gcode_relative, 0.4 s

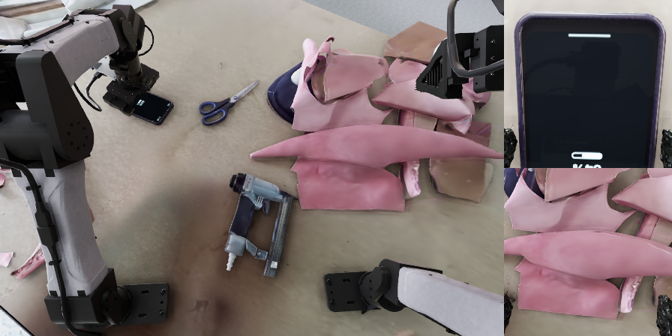R 281 -301 309, 46 1 -89, 3 -100 0, 94. L 499 286 18, 12 27 -95, 89 -45 -2, 93. Camera 54 2 566, 38 -4 -92, -5 -100 2

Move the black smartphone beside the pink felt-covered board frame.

T2 G91 G1 X-8.0 Y-12.3 Z47.0 A-0.1 B-4.0 C0.1 S94.0
